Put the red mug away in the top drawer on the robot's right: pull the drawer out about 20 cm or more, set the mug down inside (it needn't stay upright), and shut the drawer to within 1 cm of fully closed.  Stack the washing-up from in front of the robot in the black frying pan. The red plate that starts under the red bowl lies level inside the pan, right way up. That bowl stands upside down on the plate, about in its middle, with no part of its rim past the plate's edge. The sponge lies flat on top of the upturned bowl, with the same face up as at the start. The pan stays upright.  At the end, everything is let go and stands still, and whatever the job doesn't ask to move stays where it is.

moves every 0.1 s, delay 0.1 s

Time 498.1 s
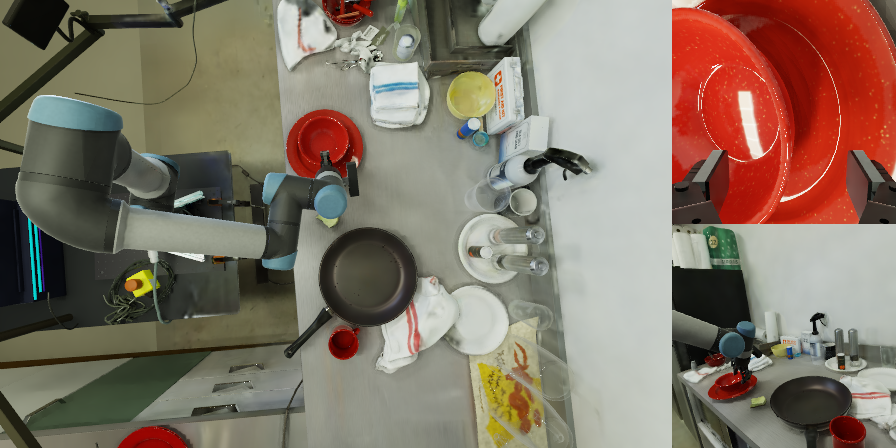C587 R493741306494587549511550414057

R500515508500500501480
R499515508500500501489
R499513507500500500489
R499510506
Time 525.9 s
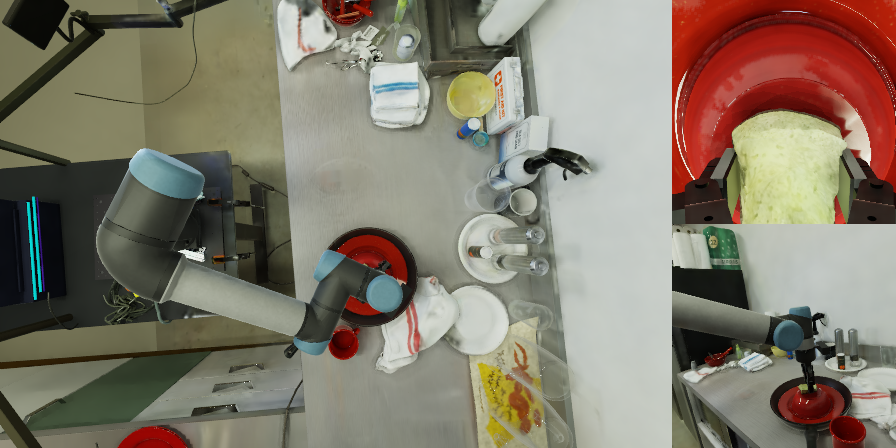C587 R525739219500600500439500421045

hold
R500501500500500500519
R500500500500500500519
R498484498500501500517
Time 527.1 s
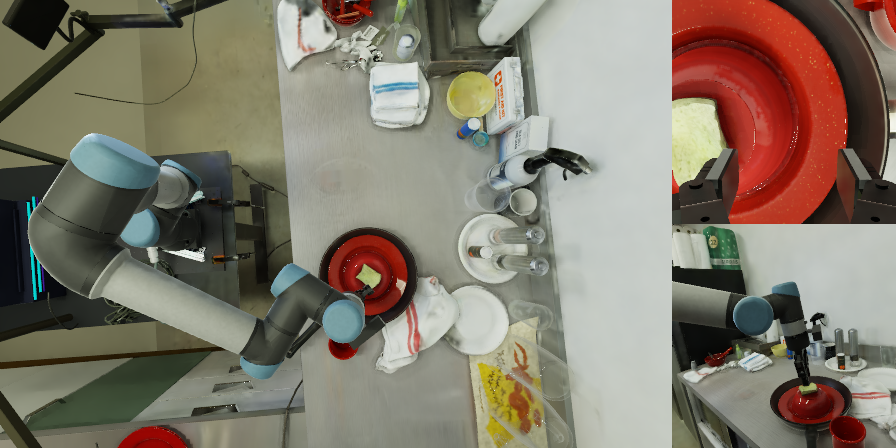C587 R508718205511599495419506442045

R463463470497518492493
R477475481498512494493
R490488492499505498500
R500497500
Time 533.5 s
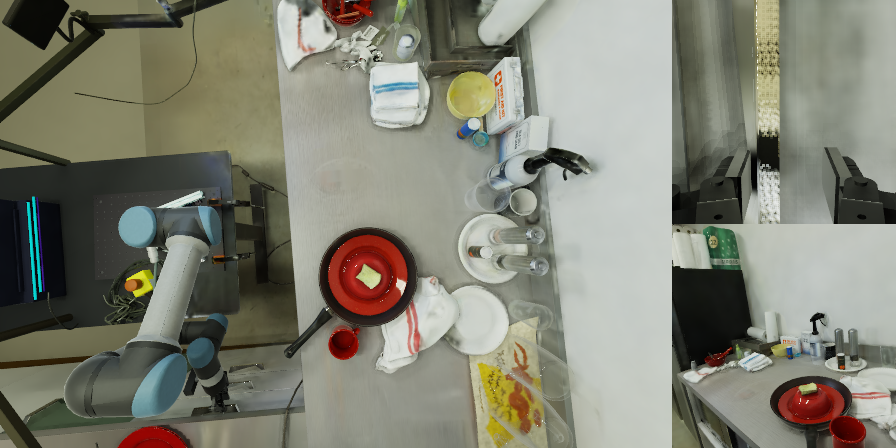C587 R398783105505557418496582557035

R501501506506500500500
R500501509509500500500
R500501512512500501500
R500501514513499501500
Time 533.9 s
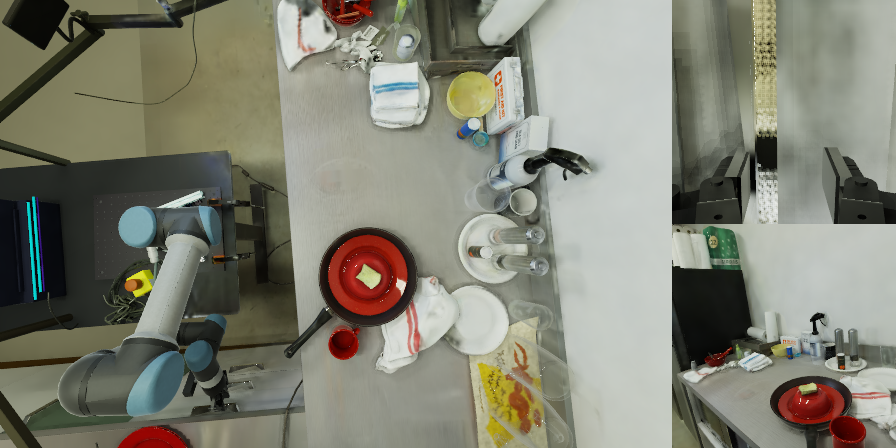C587 R397783107505563423496578563035

R500501515514499501500
R500502516513500501500
R500502516514500501500
R500502518514500501500
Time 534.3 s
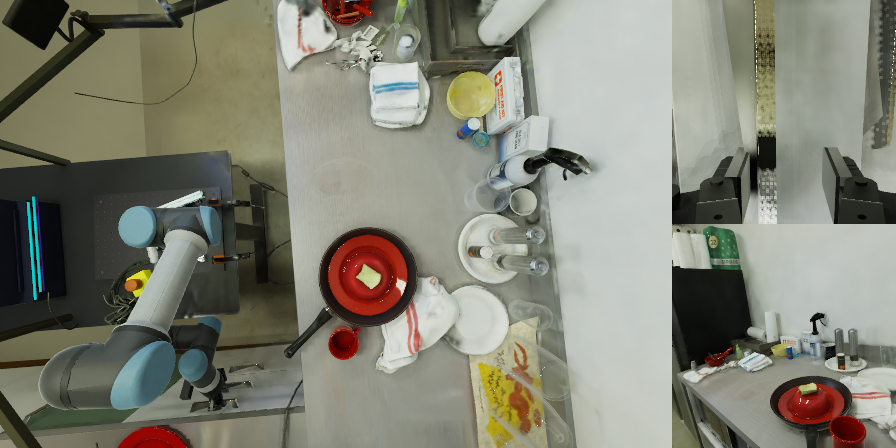C587 R397783111504574433495567574035

R500501519515499501500
R500501519514500501500
R500501519515499501500
R501501519514500501500
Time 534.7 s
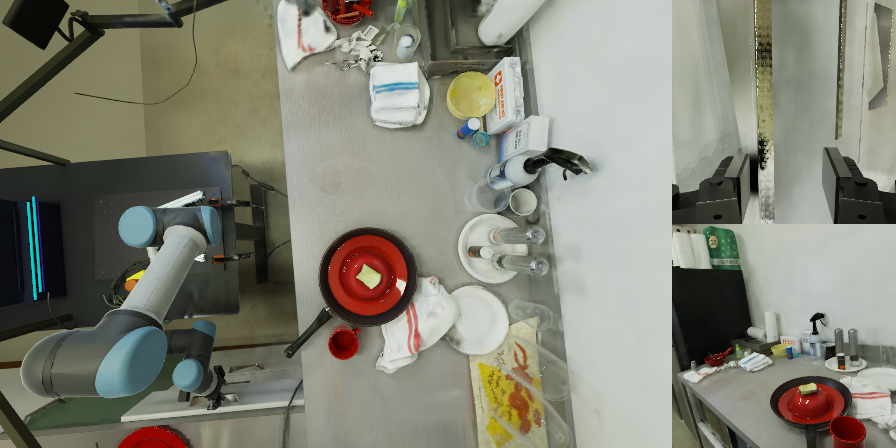C587 R396782117503585447494553585035

R501501519510499501500
R501501519505500500500
R501500518
R501499518
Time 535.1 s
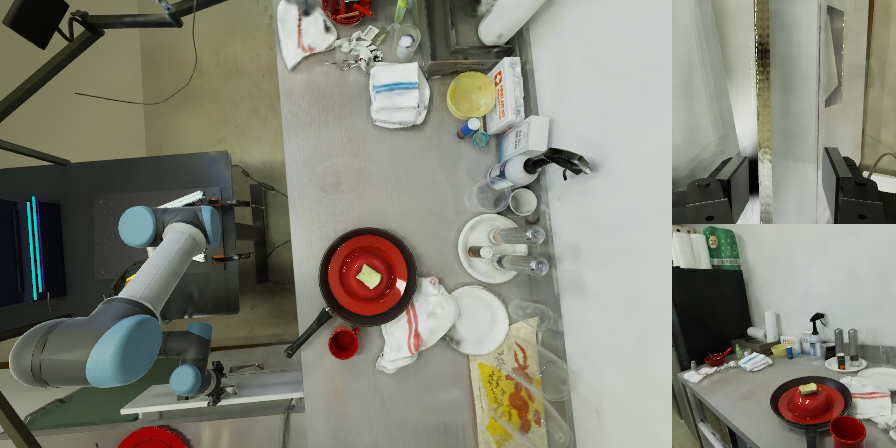C587 R396783123503590457494543590035

R501499518
R501499518501499500500
R501499514
R501499513
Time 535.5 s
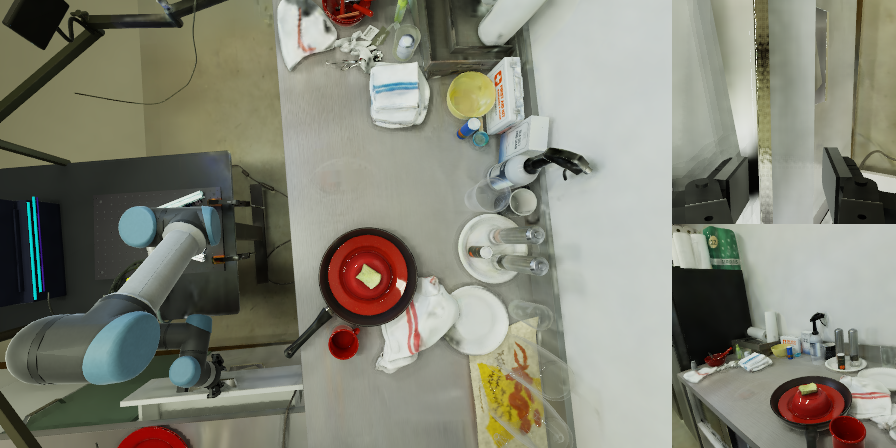C587 R396783129503590457494543590035

R501499514
R500499517501500500500
R500499518
R500499518
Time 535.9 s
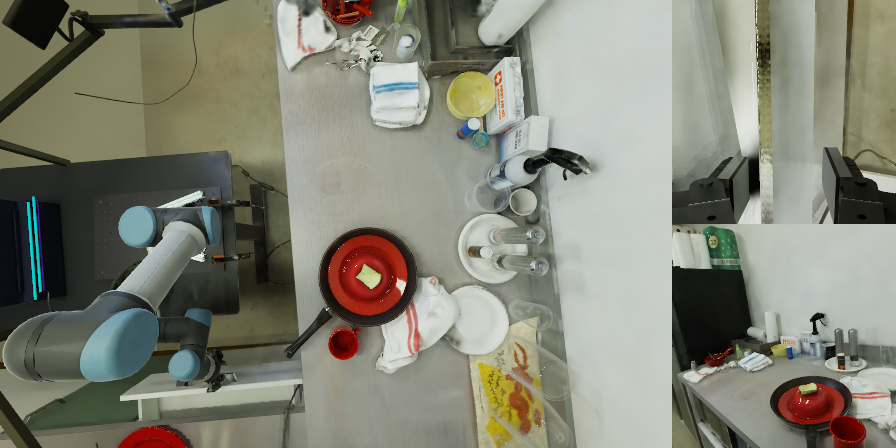C587 R395783134502591458494542591035

R500499518501499500500
R501499514
R501499514
R501499515501500500500
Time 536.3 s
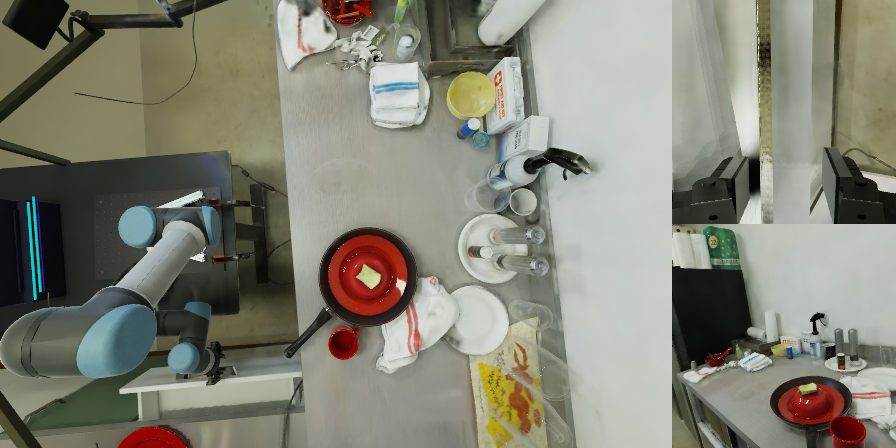C587 R395783140502591459494541591035

R500499518
R500500518
R500500518501499499500
R500500517
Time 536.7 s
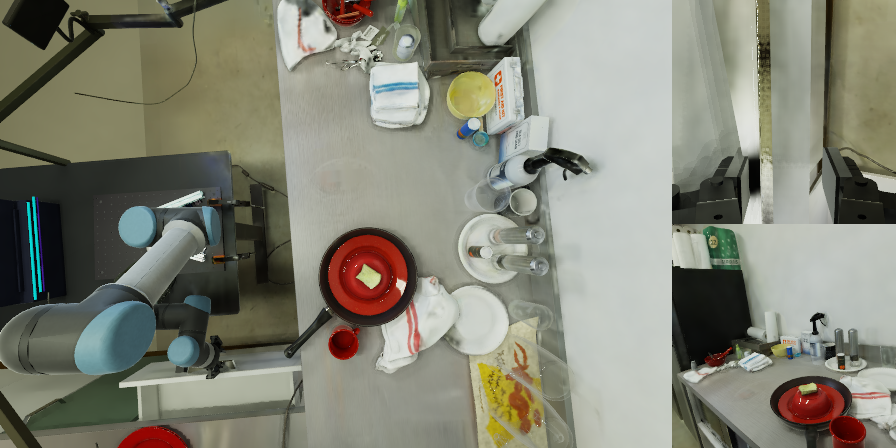C587 R395783145502592460494540591035

R500499514
R500499513501500500500
R500499515
R500499517
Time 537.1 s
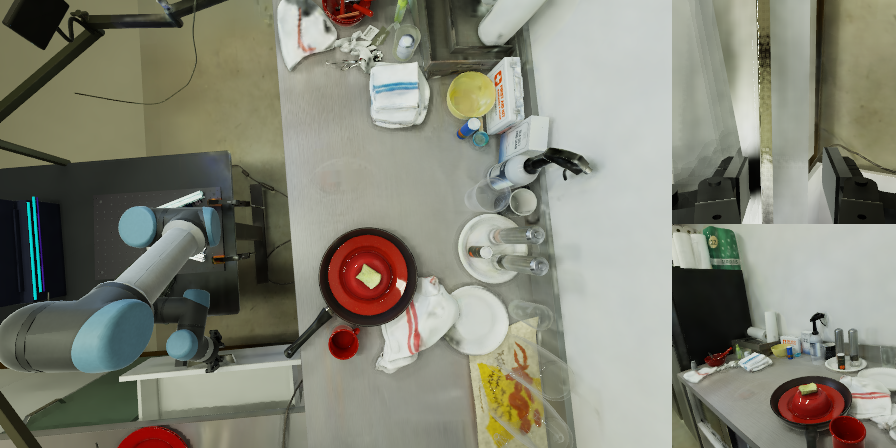C587 R394783150503592461494539592035

R500499518501500500500
R500499518
R500499518
R500499514501499500500
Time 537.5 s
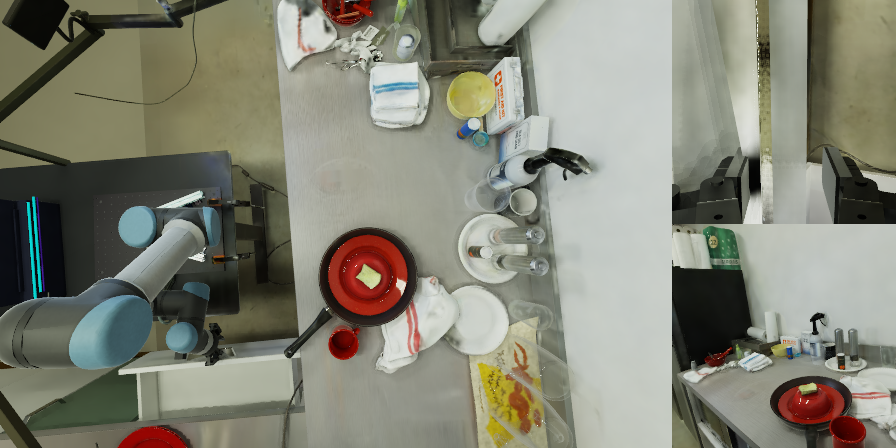C587 R394782156502592462494538592035

R501499511
R501499509
R500497510
R500494510
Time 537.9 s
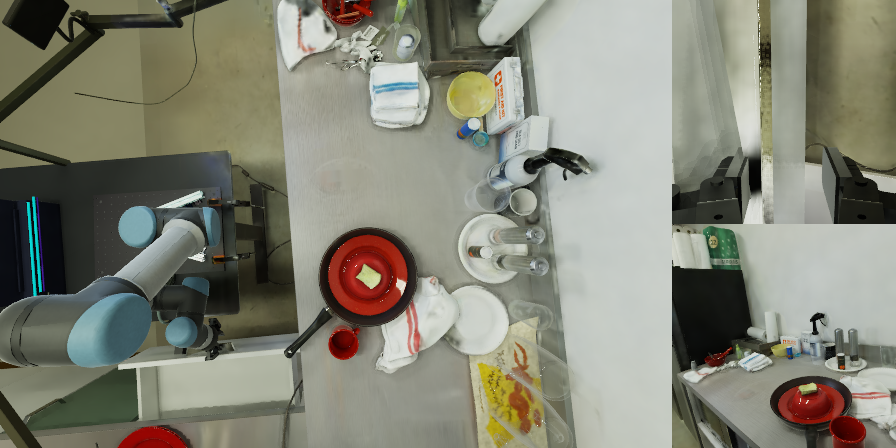C587 R394782160502593463493537593035

R500480510
R500468509
R501453505
R501446502
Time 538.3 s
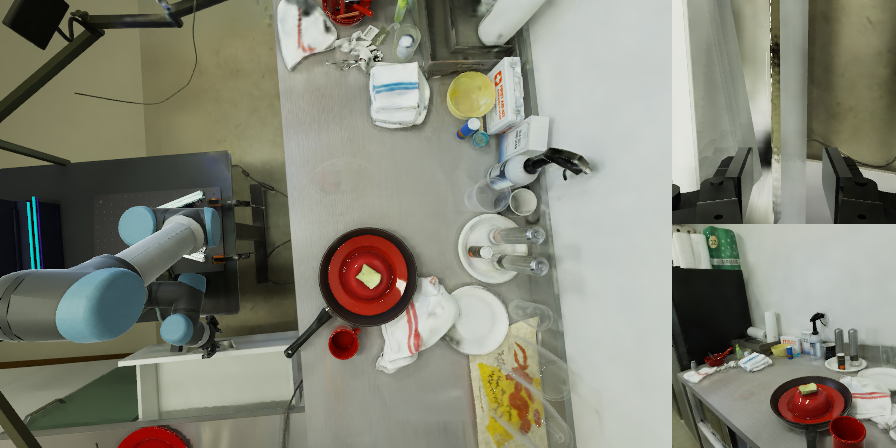C587 R394775164502593463493537593035

R500441499
R500441499
R500441498
R500440498
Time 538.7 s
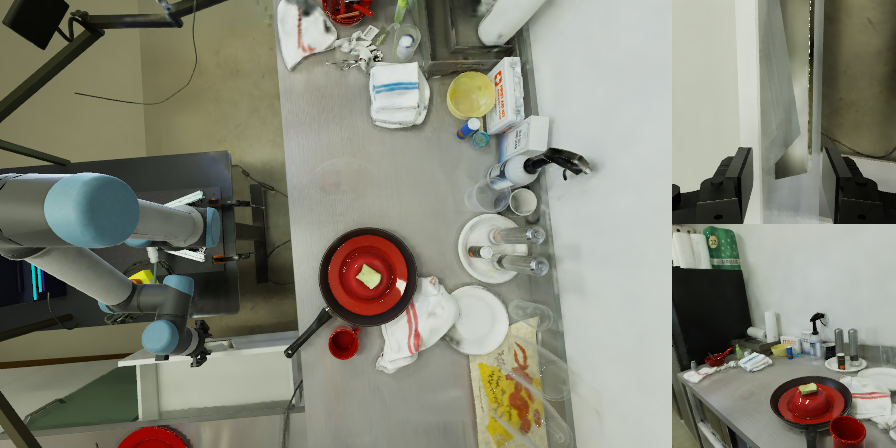C587 R394755164502593463493537593035

R500461498
R500481499
R501498499
R501498499
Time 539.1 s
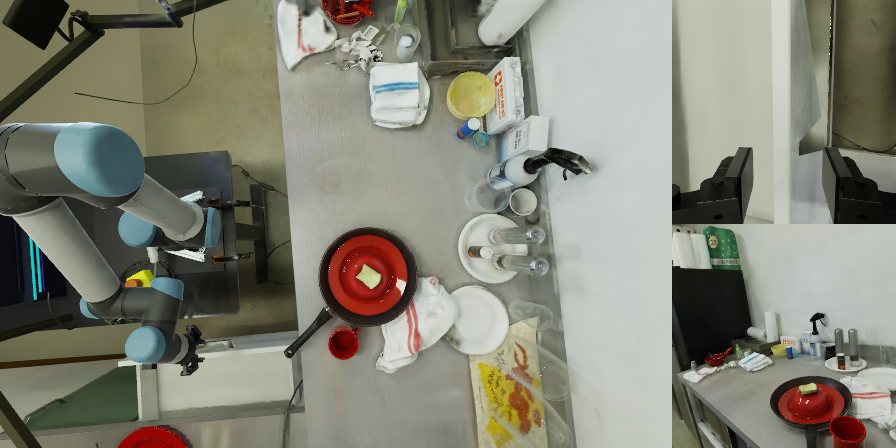C587 R394743164502593463493537593035

hold
R500498499
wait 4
R503498498500499500500
R513495492502494501500
R528491485504487502500
R545488479506480504500
R561486477507474505500
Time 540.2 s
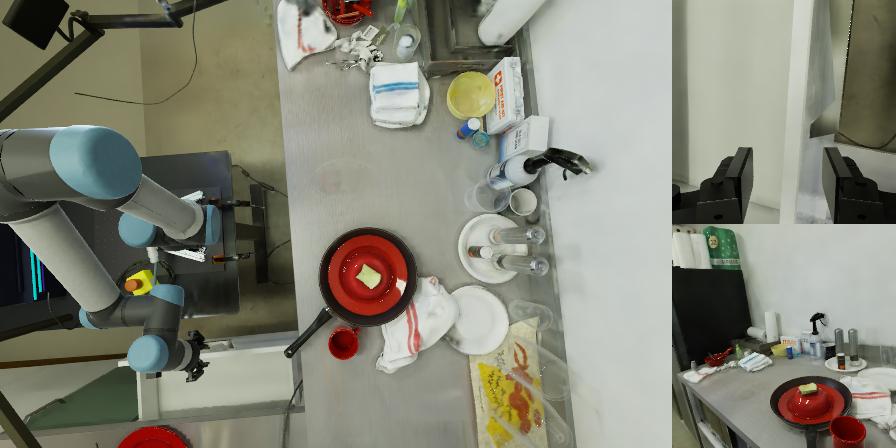C587 R400741160505594466483535592035

R576485478508470506500
R589485482509466506500
R600486490509464507500
R607488501509462508500
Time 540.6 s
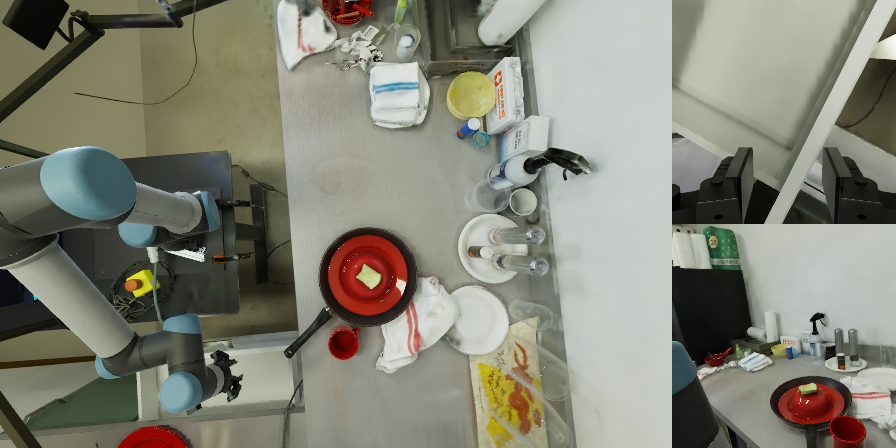C587 R428735152509597478448523582035

R610490513509463508500
R608493524508464508500
R601496532507466508500
R589499537506469507500
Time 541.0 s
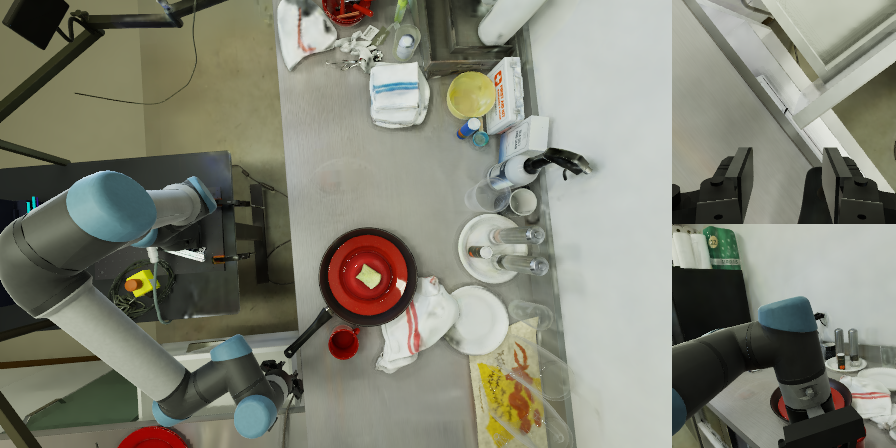C587 R467730156506599492414509551035

R573501537506475506500
R555502532504481504500
R534502521503488503500
R515502510501495502500
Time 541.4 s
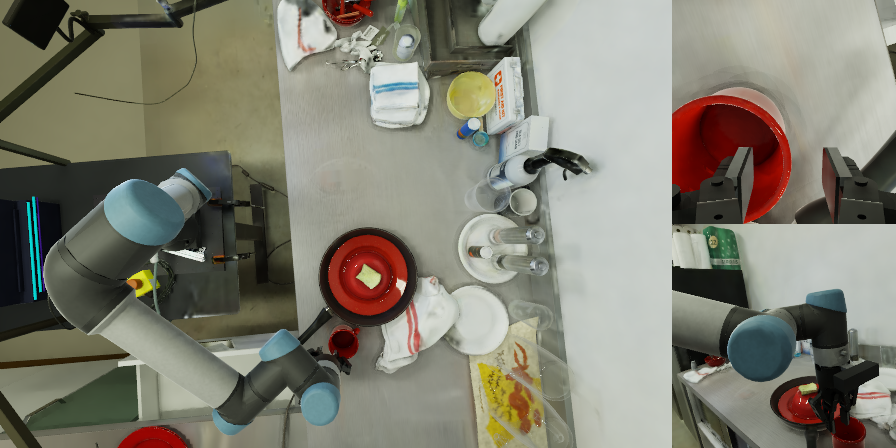C587 R493729168501600499403501523035

R503502503
R500503501
R500503501
R500503501
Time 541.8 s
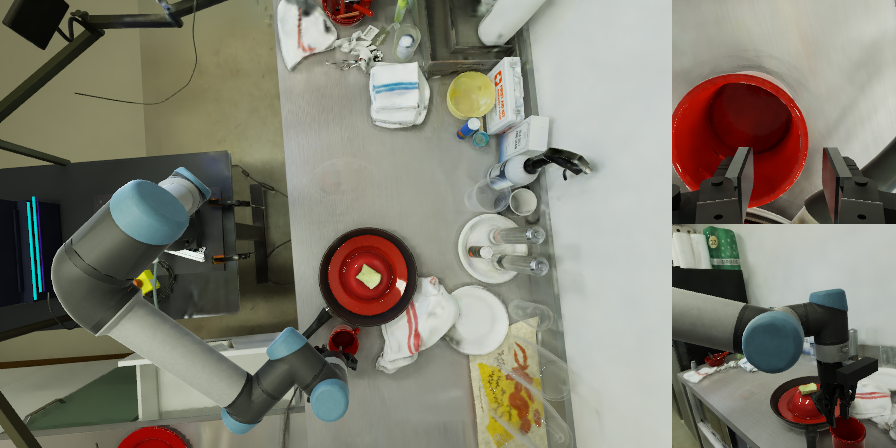C587 R495730169500600500402500521035

R500503501
R500502501
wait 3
R499506501
R498511501
R497515501
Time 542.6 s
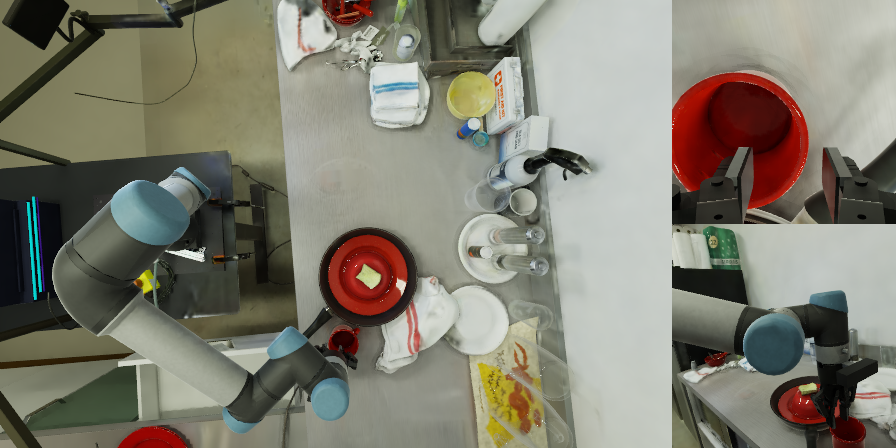C587 R495731170500600500402500521035

R497515501
R498515500
R498514500
R498514499
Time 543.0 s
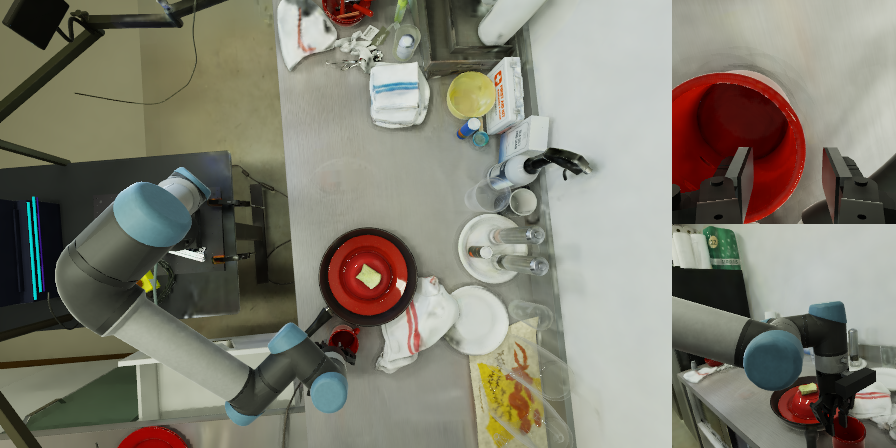C587 R494736170500600500402500521035

R498515500
R499515499
R499515499
R499511499
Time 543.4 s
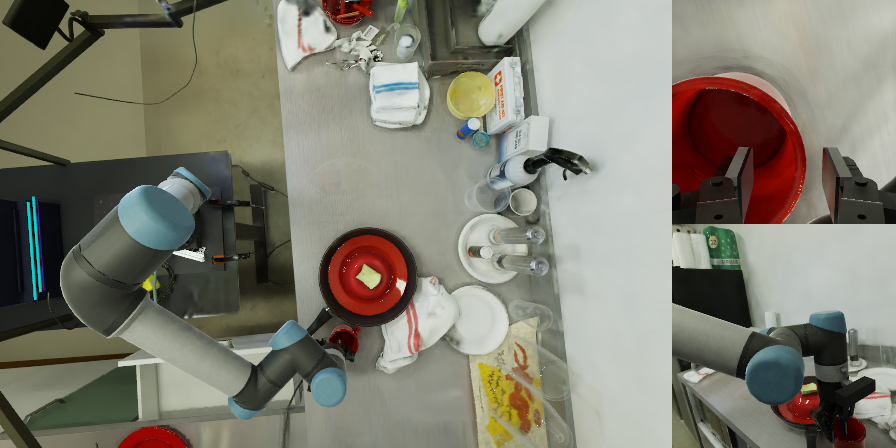C587 R494741170500600500402500521035

R499508499
R499504499
R499503499
R499502499
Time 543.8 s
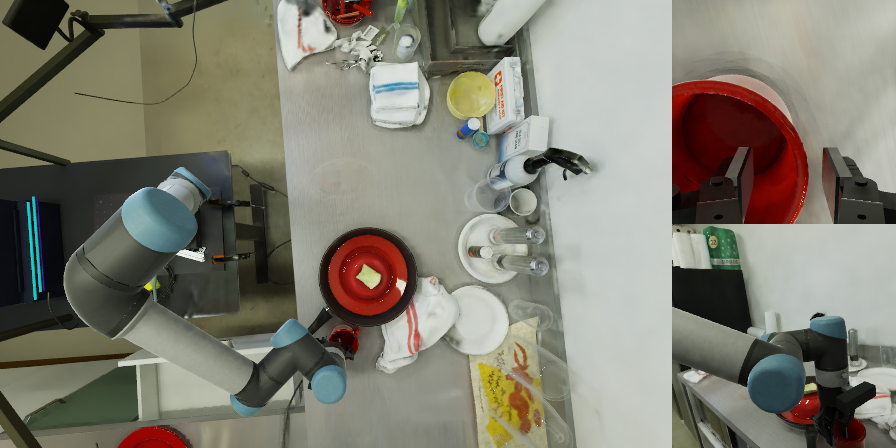C587 R494744170500600500402500521035

R499501499
R499501499500500500465
R499501499500500500465
R500500499500500500467
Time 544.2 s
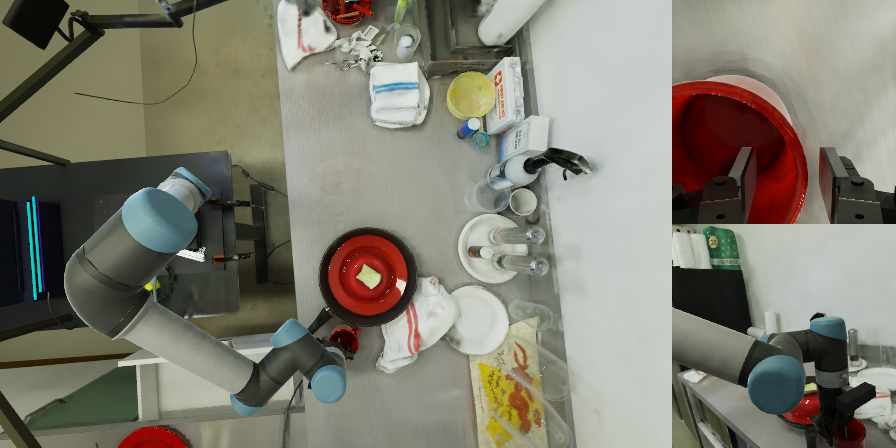C587 R494744170500600500402500521024

R500500499500500500484
R499500499500500500495
R500500499500500500495
R500500500500500500495
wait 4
R497486499
R494471497
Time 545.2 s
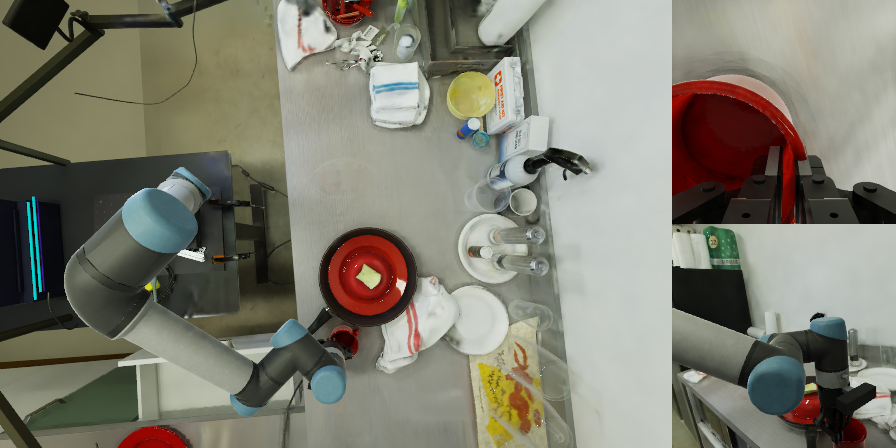C587 R494744170500600500402500521005

R478460489500504500495
R466460482500507499495
R456461477500509499495
R456462477499508499495
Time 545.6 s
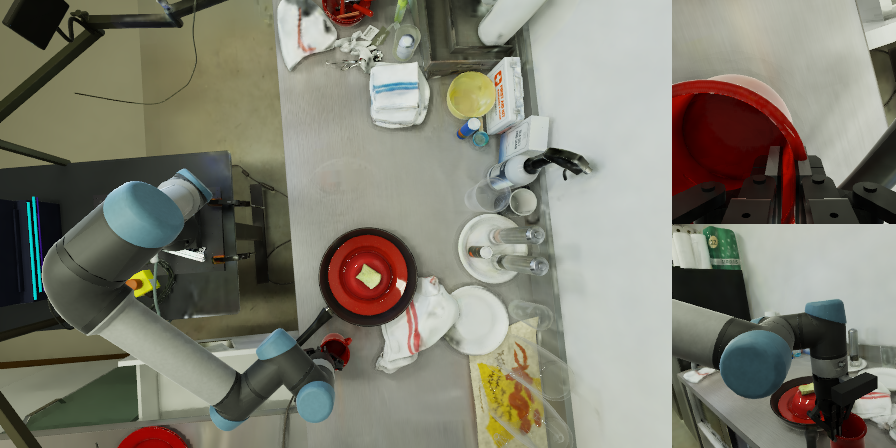C587 R485732166499600501403499526005

R456462477499507500495
R455462477499507500495
R456461478500508500495
R456461478500508499495
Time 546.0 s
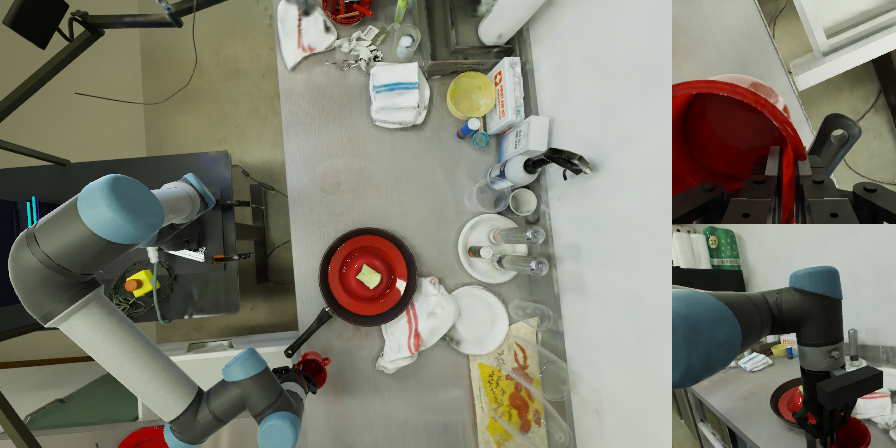C587 R469720158499600501406499535005

R456461477499508499495
R456461477499508499495
R472473485499505499495
R489485493
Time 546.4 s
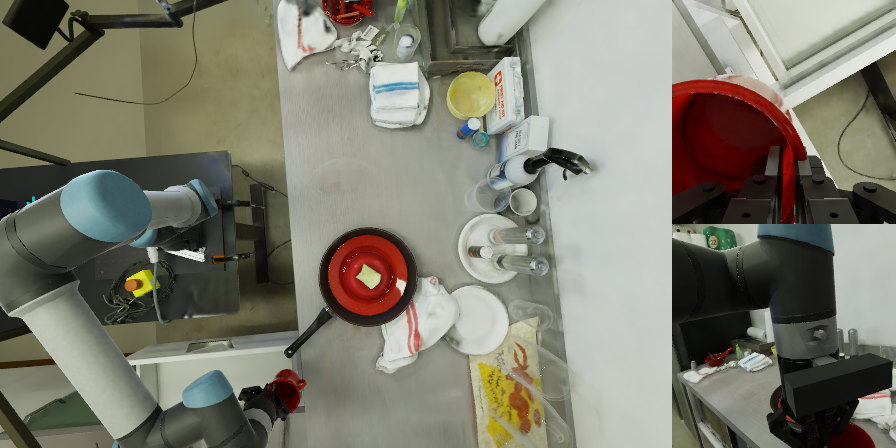C587 R453708151500600501410499544005

R501495499
R501495500
R501496500
R501496500
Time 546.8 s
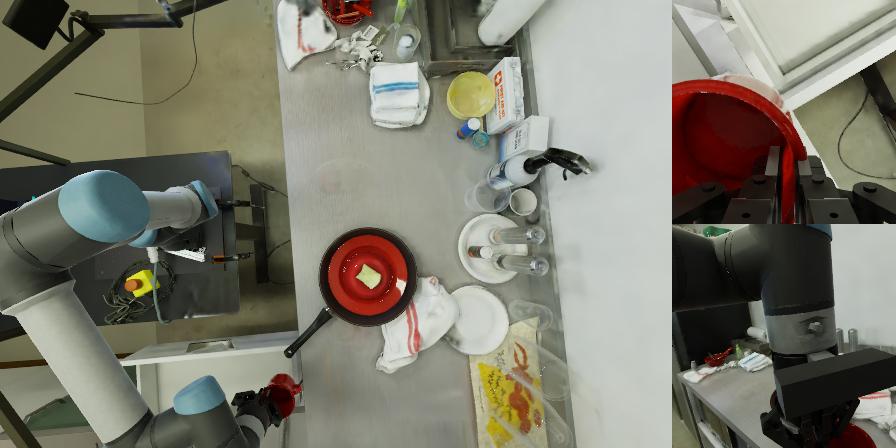C587 R451706150500600501411500545005

R501497500
R500498500
hold
hold
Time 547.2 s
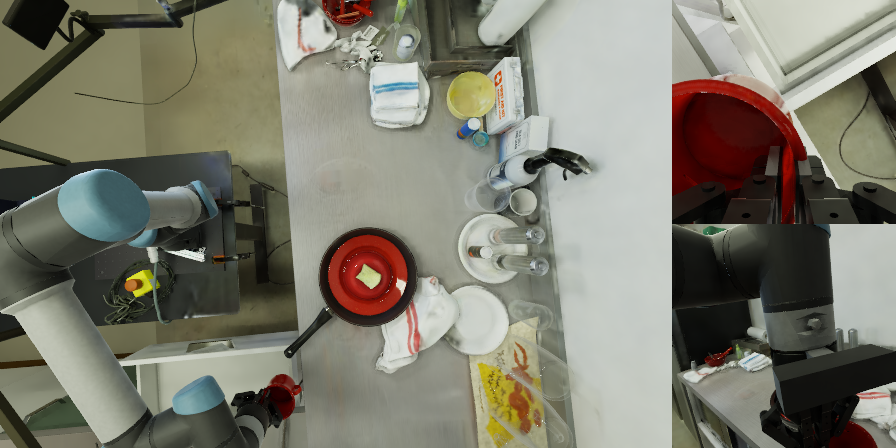C587 R451706150500600500411500545005

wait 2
R499505497
R494521487
R486545474
R476569464
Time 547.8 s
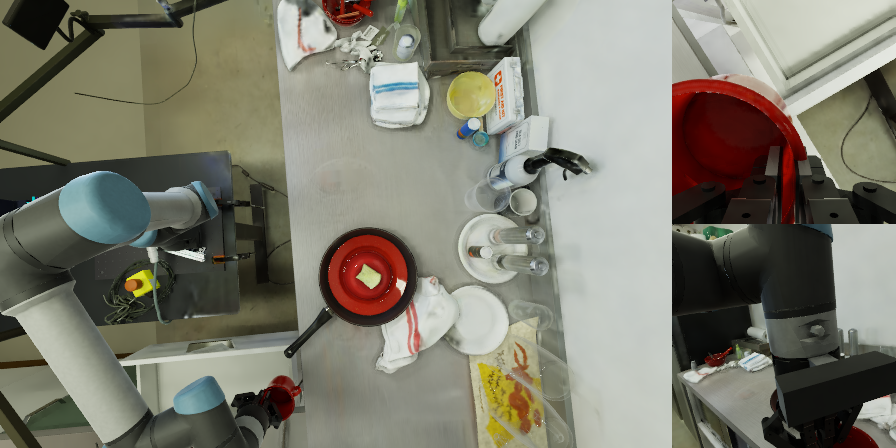C587 R450709147501600500411501545005

R466586460
R457598462
R450603468
R446603478
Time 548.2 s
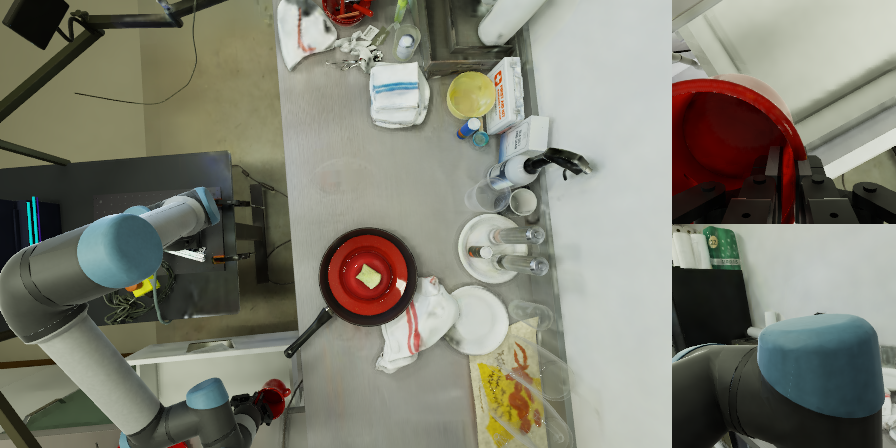C587 R438739133501600499411501545005

R445597488
R448587497
R454573503
R464555506
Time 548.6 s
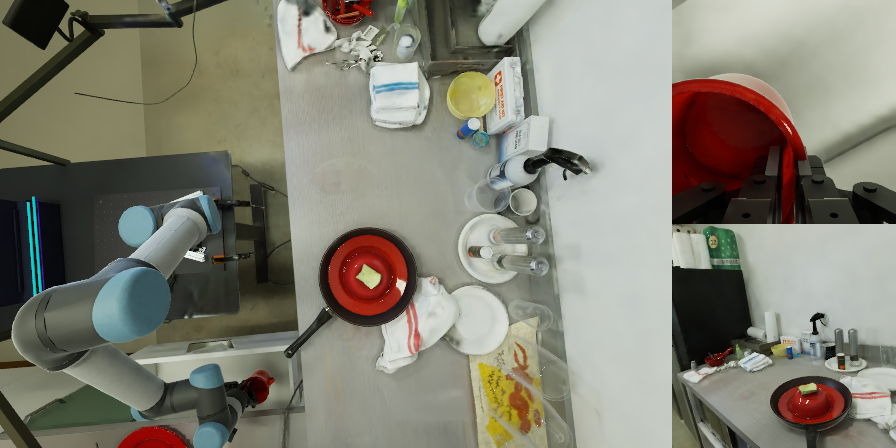C587 R419772128501600499411501545005

R477535507
R490517505
R497507503
R499504502
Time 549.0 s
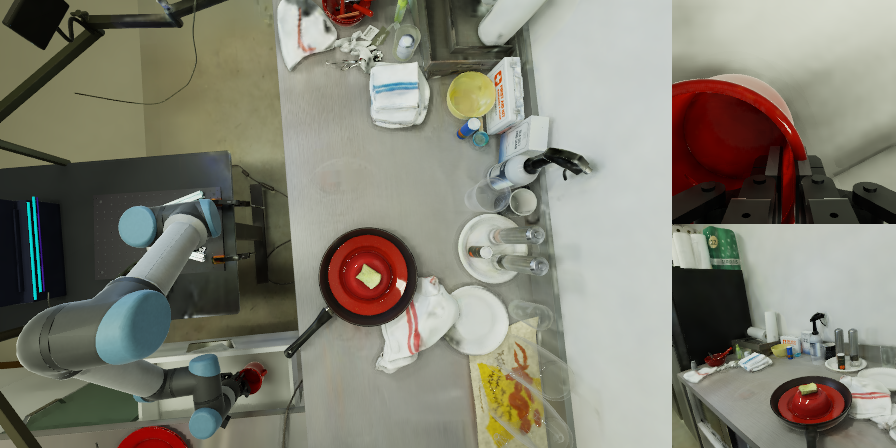C587 R411783130501600499411501545005

R499504502
R499504502
R499504502
R499503501
hold
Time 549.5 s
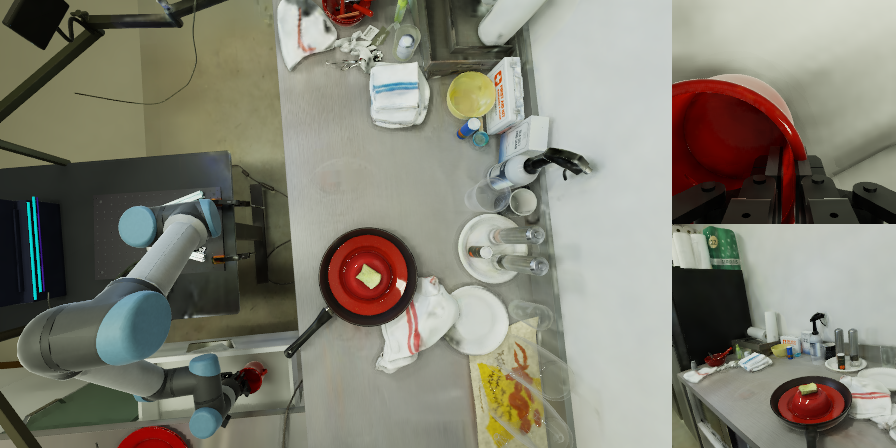C587 R411783130500600500411500545005

hold
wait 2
R500506500
R500511500
R500516501
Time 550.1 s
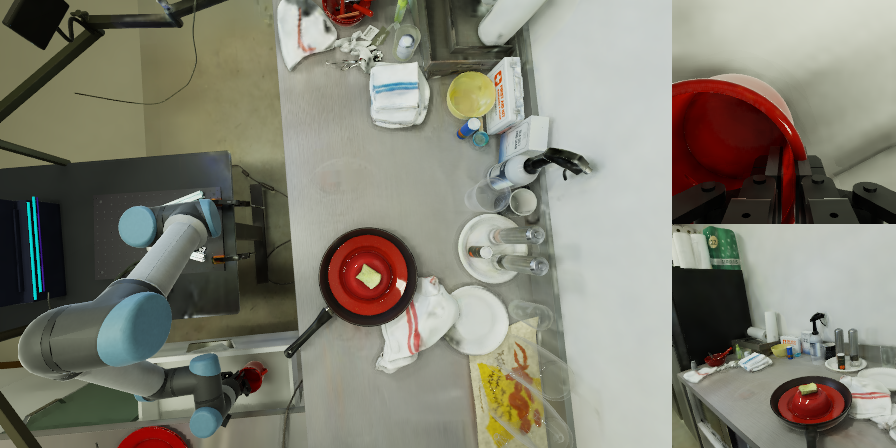C587 R411785130500600500411500545005

R500516501
R500517501
R500516500
R500512500
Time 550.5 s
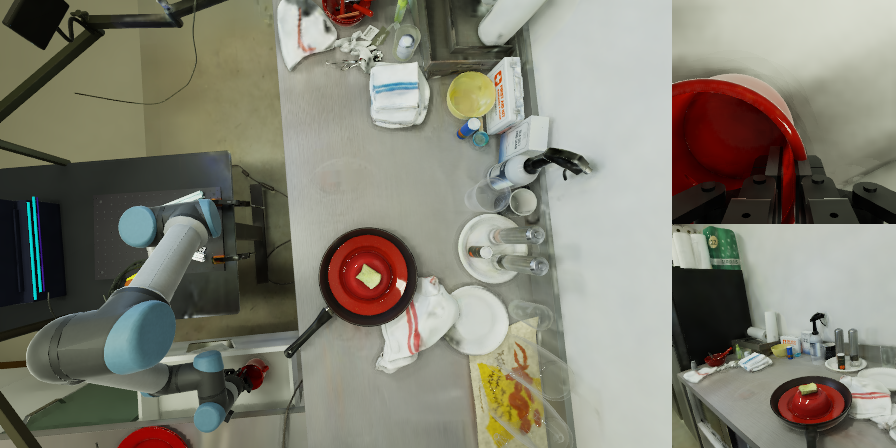C587 R411791130500600500411500545005

R500508500
R500503500
R500502500
hold
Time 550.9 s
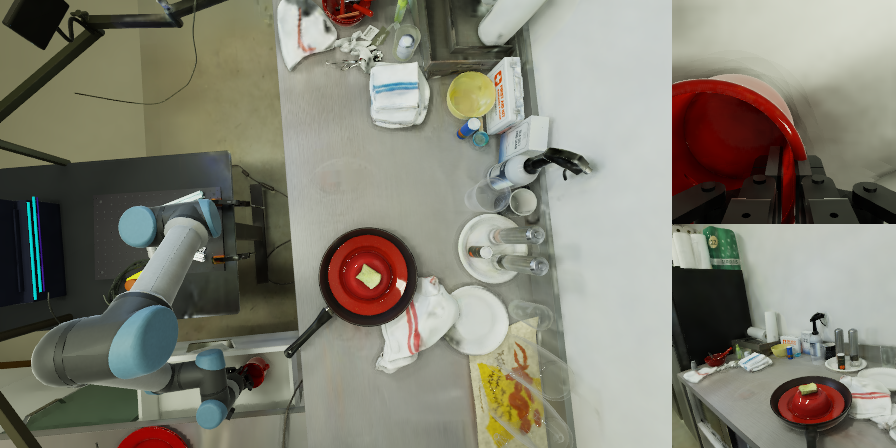C587 R411793130500600500411500545005

hold
R500500500500500500525
R500499500500500500525
R500487500500500500524
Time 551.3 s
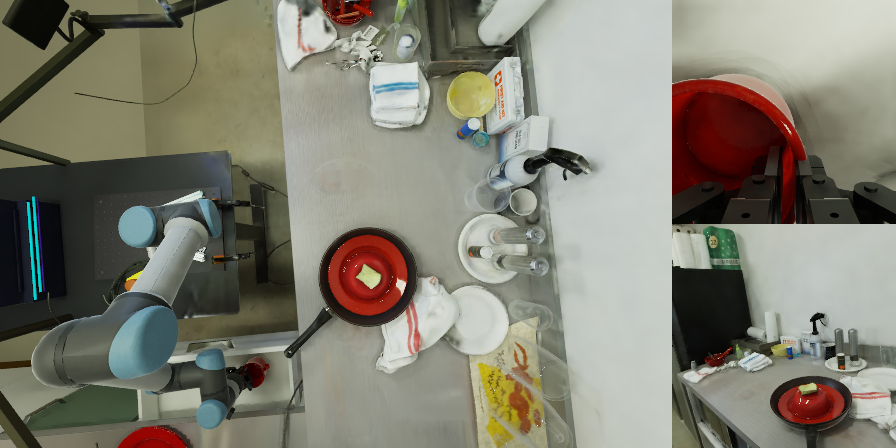C587 R411794130500600500411500545012

R500474500500500500511
R500457499
R500449499
R499443502499502500500
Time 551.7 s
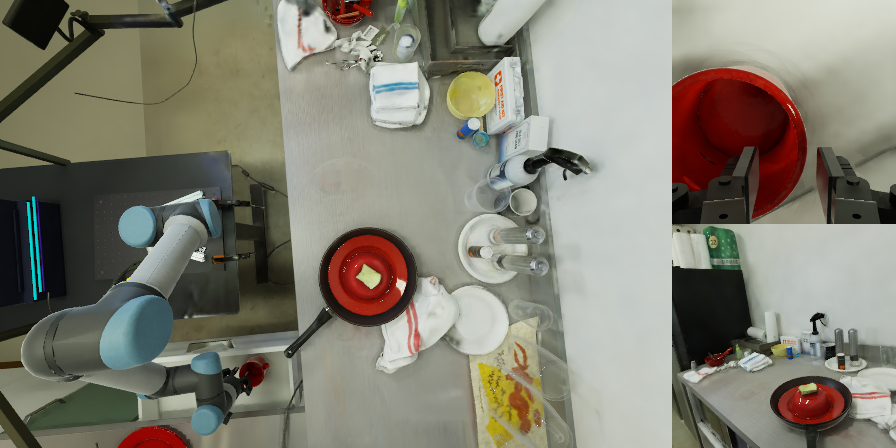C587 R411784131500600501411500545030

R498443505498503500500
R492451519497509499500
R486460532495515497500
R482466542495519496500
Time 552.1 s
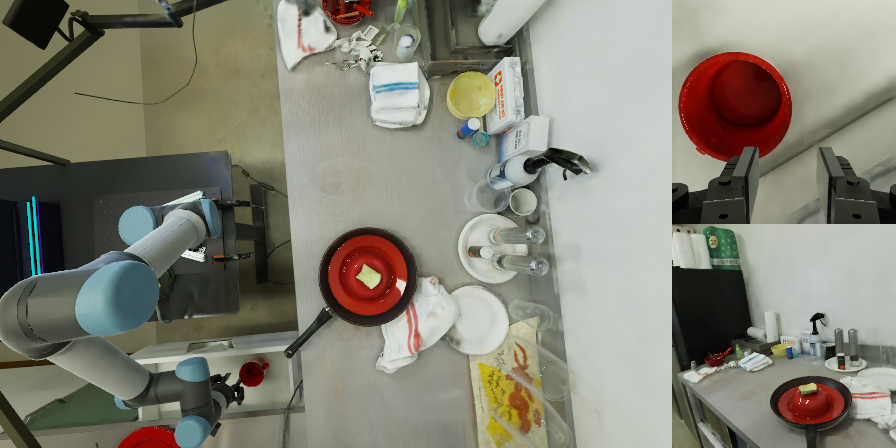C587 R409766135501600499414501551030

R483465541494519496500
R484465541495518497500
R484465542495519497500
R489478527497512498500
